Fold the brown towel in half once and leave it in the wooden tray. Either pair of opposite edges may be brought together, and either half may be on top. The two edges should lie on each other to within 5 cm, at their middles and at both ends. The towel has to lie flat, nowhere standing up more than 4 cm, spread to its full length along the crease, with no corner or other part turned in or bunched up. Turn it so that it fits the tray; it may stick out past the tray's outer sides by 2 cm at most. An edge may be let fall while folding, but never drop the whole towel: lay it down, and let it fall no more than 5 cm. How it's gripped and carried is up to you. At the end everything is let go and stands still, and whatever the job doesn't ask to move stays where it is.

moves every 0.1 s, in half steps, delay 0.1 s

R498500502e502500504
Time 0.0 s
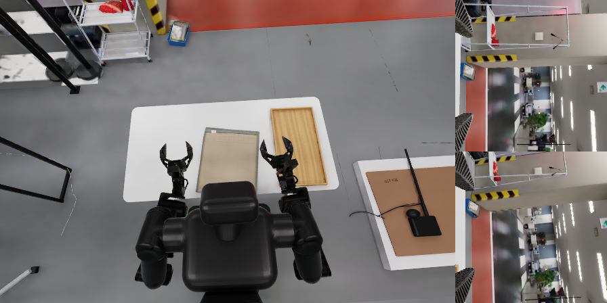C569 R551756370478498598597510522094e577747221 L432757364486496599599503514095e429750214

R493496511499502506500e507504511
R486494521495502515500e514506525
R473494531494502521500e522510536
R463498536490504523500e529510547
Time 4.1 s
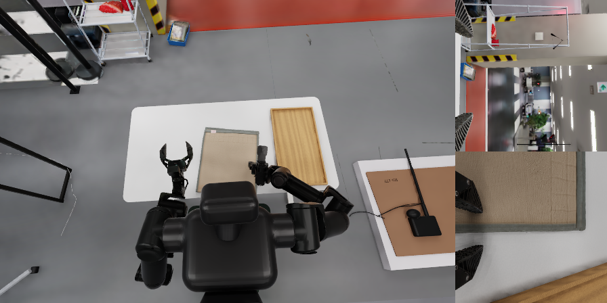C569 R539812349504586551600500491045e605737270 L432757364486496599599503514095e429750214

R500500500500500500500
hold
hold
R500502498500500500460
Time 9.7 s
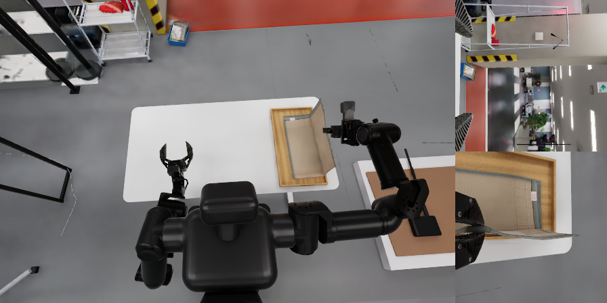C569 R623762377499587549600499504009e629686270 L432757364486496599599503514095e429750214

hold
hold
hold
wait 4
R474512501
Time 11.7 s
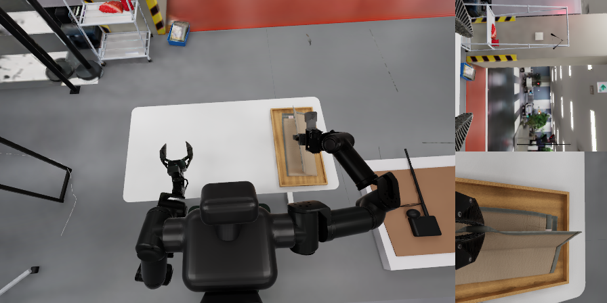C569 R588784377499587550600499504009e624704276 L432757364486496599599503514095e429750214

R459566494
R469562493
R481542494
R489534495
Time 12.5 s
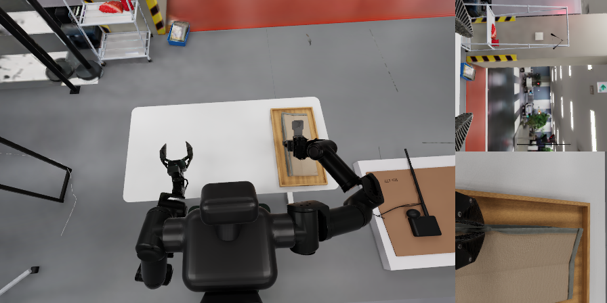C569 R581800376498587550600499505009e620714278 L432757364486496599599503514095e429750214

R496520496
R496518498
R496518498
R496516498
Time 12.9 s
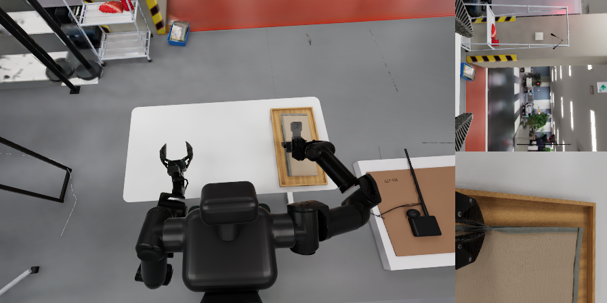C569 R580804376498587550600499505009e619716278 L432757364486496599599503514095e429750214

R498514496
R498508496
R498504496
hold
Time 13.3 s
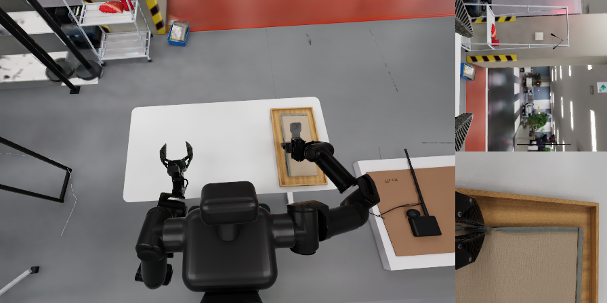C569 R580805376498587550600499505009e618717278 L432757364486496599599503514095e429750214

hold
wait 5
R500500500502500502526
R500500500502500502526
R504500500500500500521
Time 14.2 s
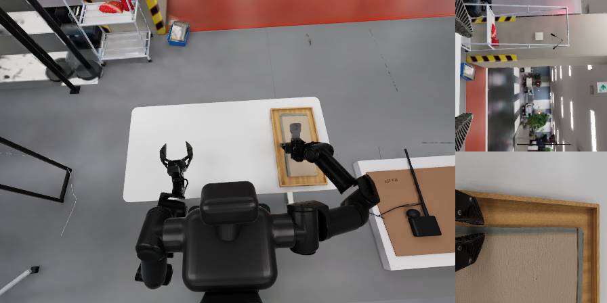C569 R579806375497587550600500505026e618717277 L432757364486496599599503514095e429750214

R502498504500500500508
R502498504
hold
hold
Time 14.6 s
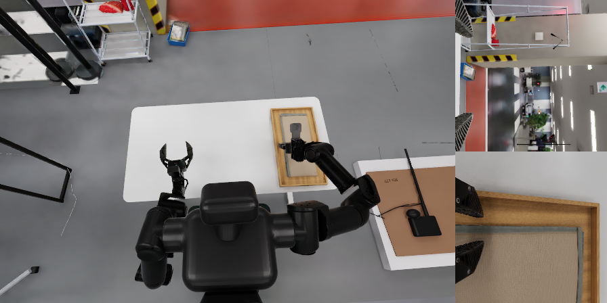C569 R579805376498587550600500505033e619716277 L432757364486496599599503514095e429750214

hold
R497456486
R491414473
R491390471
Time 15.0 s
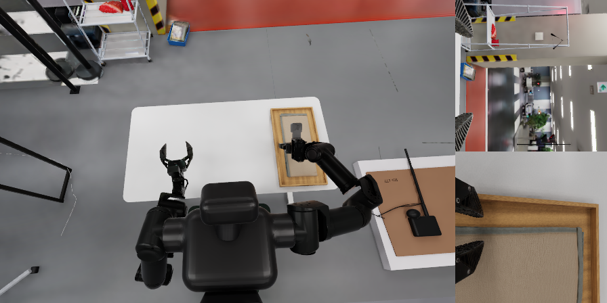C569 R579797373498587549600501503033e621712276 L432757364486496599599503514095e429750214

R489392467
R489394469
R489394471
R494436484
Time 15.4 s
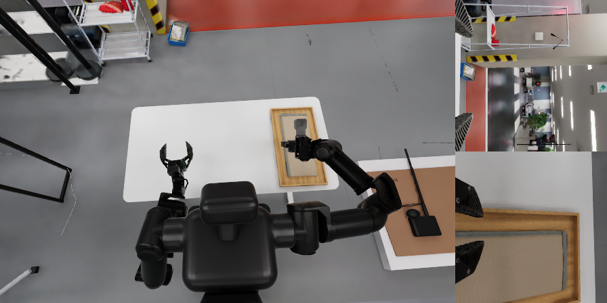C569 R576776366497587549600501504033e627701273 L432757364486496599599503514095e429750214

R498476498
hold
hold
hold
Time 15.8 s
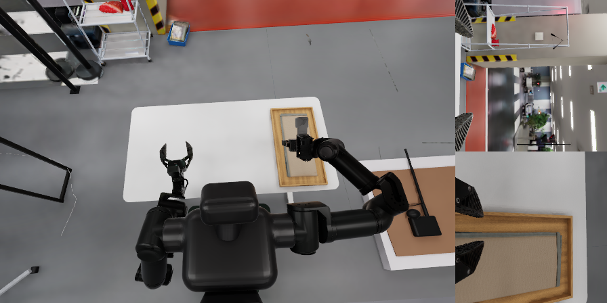C569 R576773366497587550600501505033e628697272 L432757364486496599599503514095e429750214

hold
hold
hold
hold
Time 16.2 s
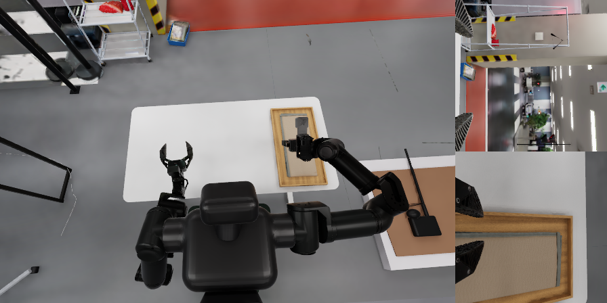C569 R576773365497587550600500505033e628697272 L432757364486496599599503514095e429750214

hold
hold
hold
hold
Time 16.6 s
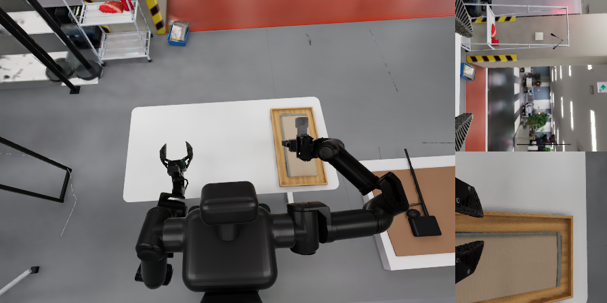C569 R576773365497587550600500505033e628697272 L432757364486496599599503514095e429750214

hold
hold
hold
hold
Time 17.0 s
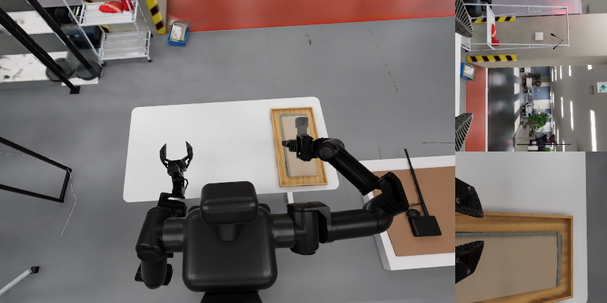C569 R576773365497587550600500505033e628697272 L432757364486496599599503514095e429750214

done
